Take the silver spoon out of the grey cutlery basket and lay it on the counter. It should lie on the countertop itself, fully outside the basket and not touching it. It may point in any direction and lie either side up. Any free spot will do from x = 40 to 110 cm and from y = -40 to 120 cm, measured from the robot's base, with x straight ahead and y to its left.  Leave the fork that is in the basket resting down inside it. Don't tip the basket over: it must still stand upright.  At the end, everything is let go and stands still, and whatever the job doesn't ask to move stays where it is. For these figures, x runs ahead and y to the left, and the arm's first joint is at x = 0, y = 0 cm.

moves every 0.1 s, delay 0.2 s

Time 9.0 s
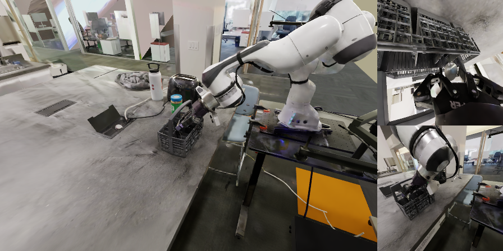C535 R490621421423563486498476403055e623515403

R502498500
R502498500
R502498500
R502498500
R502498500499500500460
R502498500499500500460
R502498500500500500460
R502499501500500500460
R501500501500500500460
R501500501500500500460
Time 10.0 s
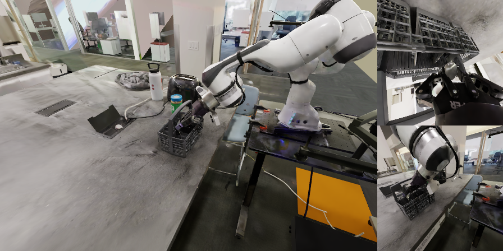C535 R490621421423563486498476403040e623515403

R501500500500499500460
hold
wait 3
R509495497503499505490
R517489494505500509490
R523480492506500512490
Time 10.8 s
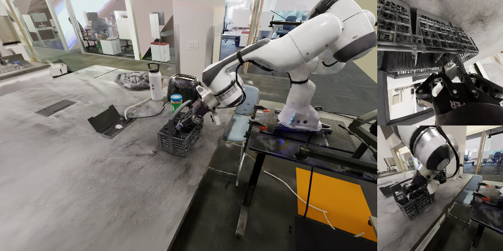C535 R490620421423562485499476403040e625514403

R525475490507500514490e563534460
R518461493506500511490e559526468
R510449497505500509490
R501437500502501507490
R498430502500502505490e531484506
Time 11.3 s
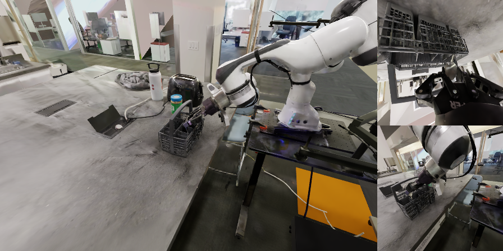C535 R499613419418556488502482402040e638514398

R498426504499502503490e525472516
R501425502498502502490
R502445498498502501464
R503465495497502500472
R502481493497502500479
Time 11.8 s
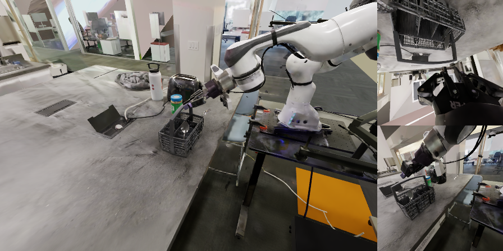C535 R499591421415552490503486401025e648510399

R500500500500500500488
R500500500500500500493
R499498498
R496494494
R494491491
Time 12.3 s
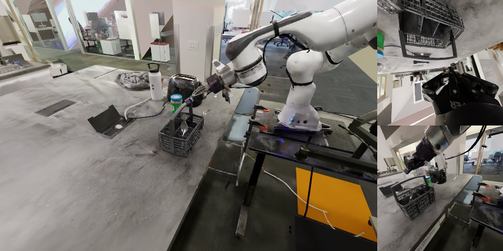C535 R502589423416553490502484401000e649504403

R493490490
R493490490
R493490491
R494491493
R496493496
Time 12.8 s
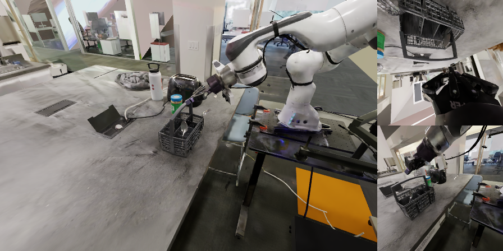C535 R502589423416553489503484401000e649504403

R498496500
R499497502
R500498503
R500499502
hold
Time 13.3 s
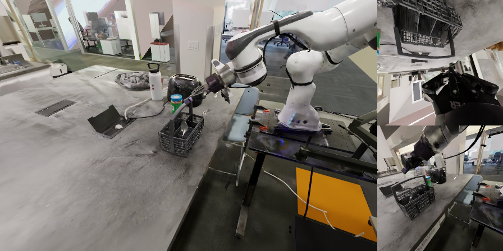C535 R500587421416552488504484401000e649505403

hold
hold
hold
hold
hold
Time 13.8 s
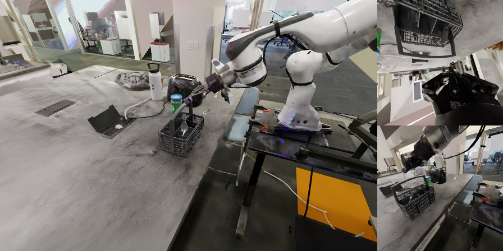C535 R500587421415552489503484401000e649505402

hold
R503507500498506497514
R506515499497511494507
R507522495495515491512
R507527492494516489500
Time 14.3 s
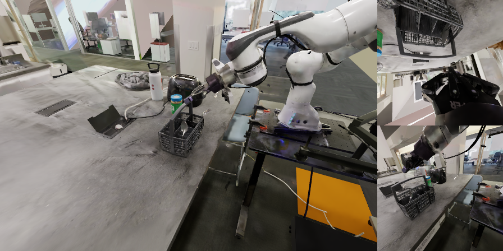C535 R501587422415553491500483401007e649506402

R505527493493517489513
R503525495491517489507
R503523496490517488512
R504522495490517488507
R504519494490516489513
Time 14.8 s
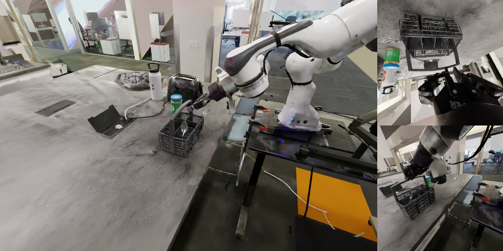C535 R505597421421561507476481405024e643506403

R504514493490514490508
R504511493491512492505
R503506494493508494500
R504506495494507495507
R506509495494507494507
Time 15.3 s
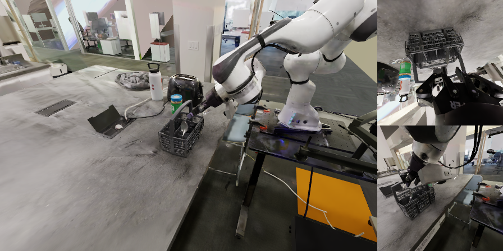C535 R506605420431570517457479412037e629502410

R508512495494508494506
R508513495493508494500
R508513495494508494500
R507510496495506495500
R506508496496503496500
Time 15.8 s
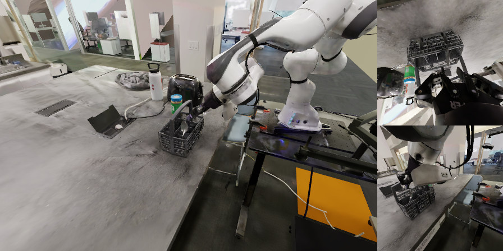C535 R506607419435574520448478417044e623502413

R505506497496502496500
R506506497497501497500
R506506497497501497500
R506506498497500497500
R505505498498500497500
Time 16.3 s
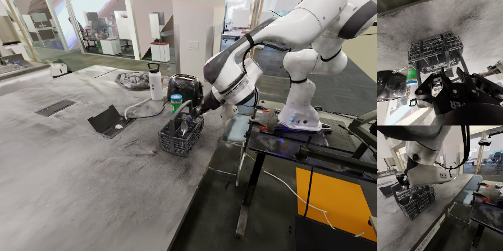C535 R507608419437575521445477420044e621503414

R503502500
hold
R501498500
hold
hold
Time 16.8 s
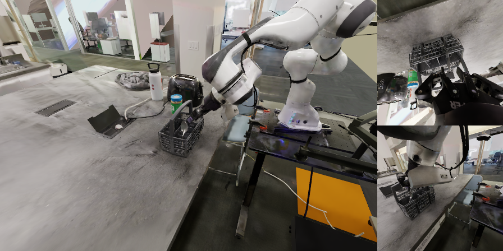C535 R508609419439577520444476421044e620502416

R501502499
R501502500
R501502501
R500502502
R500501502
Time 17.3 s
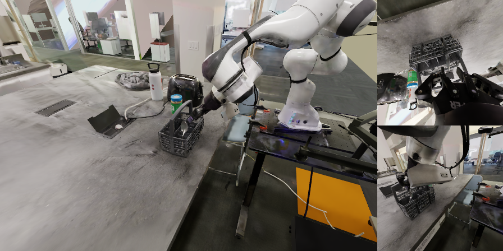C535 R508609418440577520444476421044e619502416

R500501502
R494509503
R488517504
R482524505
R477528503
R478523501
R479521499
R480518497
R481516496e485514499
